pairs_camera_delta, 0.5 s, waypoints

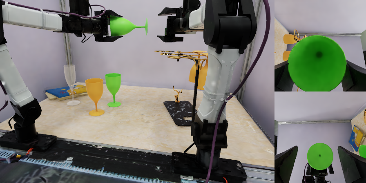R 113 -308 862, -32 -29 90, 0 95 30, 86. L -86 -299 853, 61 -25 75, 1 -95 -32, 80. Camera 403, 0 -94 -33

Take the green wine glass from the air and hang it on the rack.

R: position x=-10 y=+2 z=+5 rotation rx=+0.5 ry=-1.3 rz=-0.5 grip=+1 | L: grip=-11
